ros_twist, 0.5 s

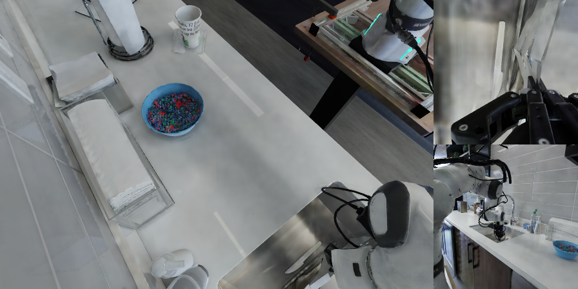R 609 412 102, 3 2 -100, -14 99 2, 2. Camera 837 218 739, -24 -37 -90, -83 55 0

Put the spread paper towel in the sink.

twist: {linear: {x: 0.000, y: 0.000, z: -0.036}, angular: {x: -0.01, y: 0.01, z: 0.00}}
gripper: {position: 0.000}
